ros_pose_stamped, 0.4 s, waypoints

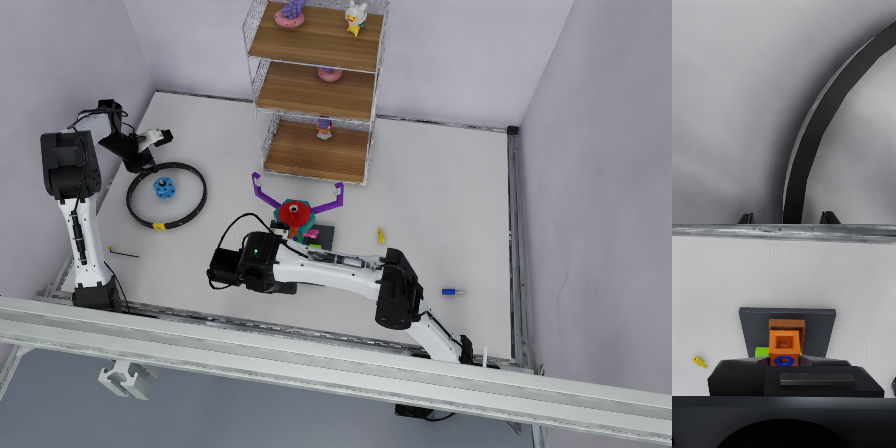R 107 7 181, 47 -2 -88, -2 100 -4, 22. L 469 464 23, 25 -33 -91, -80 -60 0, 30. Camera -390 -180 1202, 53 7 -84, 15 -99 1
right_pose: {position: {x: 0.1073, y: 0.0071, z: 0.1811}, orientation: {x: -0.014, y: 0.970, z: -0.015, w: 0.242}}
right_gripper: {position: 0.0221}
left_pose: {position: {x: 0.4686, y: 0.4638, z: 0.0227}, orientation: {x: 0.874, y: -0.439, z: 0.188, w: 0.092}}
left_gripper: {position: 0.0299}

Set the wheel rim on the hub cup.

right_pose: {position: {x: 0.1073, y: 0.0074, z: 0.1815}, orientation: {x: -0.016, y: 0.970, z: -0.016, w: 0.241}}
right_gripper: {position: 0.0000}
left_pose: {position: {x: 0.4678, y: 0.4639, z: 0.0188}, orientation: {x: 0.875, y: -0.439, z: 0.185, w: 0.090}}
left_gripper: {position: 0.0298}
